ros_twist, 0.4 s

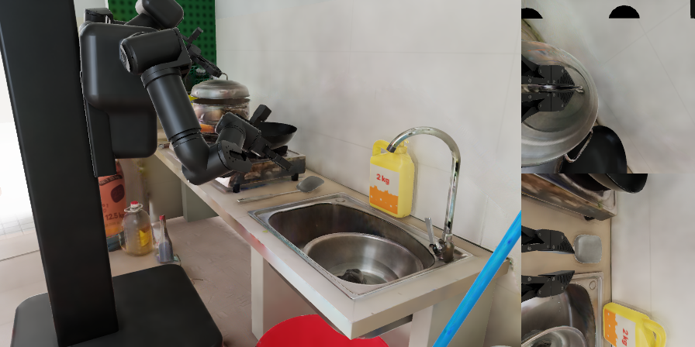R 473 -62 304, 79 4 -62, 5 -100 0, 31. L 451 557 592, 78 -14 -61, -41 -85 -33, 8. Camera -194 -1249 709, 41 86 -30, 90 -43 0

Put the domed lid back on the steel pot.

right_twist: {linear: {x: 0.000, y: 0.000, z: 0.000}, angular: {x: 0.00, y: 0.00, z: 0.00}}
right_gripper: {position: 0.033}
left_twist: {linear: {x: 0.002, y: -0.003, z: -0.049}, angular: {x: -0.01, y: -0.04, z: 0.00}}
left_gripper: {position: 0.000}
